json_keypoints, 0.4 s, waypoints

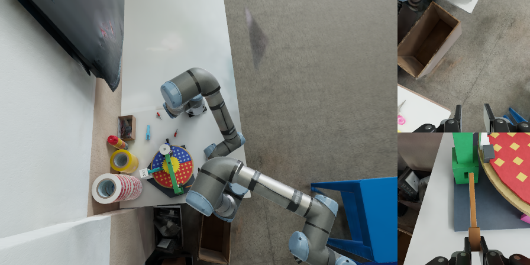R 189 207 78, 49 -3 -87, -15 -99 -6, 13. L -89 640 391, 0 -1 -100, -99 -17 0, 29. Camera 219 244 1429, -11 -24 -96, -91 42 0
{"right": {"points": [129.6, 209.9, 182.5, 191.2, 223.3, 79.0, 186.1, 190.4, 77.1]}, "left": {"points": [-89.0, 641.8, 510.7, -113.2, 636.2, 390.8, -64.8, 644.3, 390.7]}}

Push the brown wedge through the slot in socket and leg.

{"right": {"points": [135.7, 214.8, 165.3, 195.8, 219.3, 61.1, 192.9, 199.6, 60.4]}, "left": {"points": [-89.2, 641.9, 510.6, -113.3, 636.2, 390.7, -64.9, 644.4, 390.6]}}
